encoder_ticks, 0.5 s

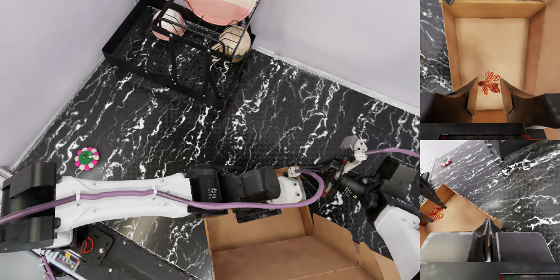R joints 0 118 70 -9 -76 -36, 403 -145 79, 14 97 -20, 92 -20 -34, 0. L joints -54 109 79 -24 2 -1, 273 -71 84, 33 -50 -80, -80 -59 3, 42. Camera 146 -20 750, 31 17 -94, 45 -89 -1
2046,3392,2840,1949,1185,1640,0,1435,3286,2951,1773,2067,2033,42

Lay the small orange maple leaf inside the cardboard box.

2049,3404,2837,1941,1212,1639,0,1439,3339,2902,1945,2043,2039,22
